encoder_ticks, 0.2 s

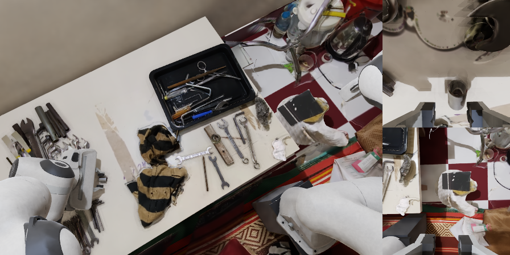R joints -22 -40 -27 -158 -20 119 15, 219 -573 297, -1 1 -100, -6 -100 0, 23. L joints -9 28 7 -132 -47 130 23, 428 238 32, -30 -50 -81, 86 -50 0, 31. Camera 170 18 1015, 26 -15 -95, -50 -87 0
1800,1598,1744,251,1825,3405,2222,23,1943,2365,2125,542,1510,3530,2313,31

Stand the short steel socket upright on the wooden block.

1800,1598,1744,251,1825,3405,2222,23,1942,2385,2120,551,1497,3546,2323,32
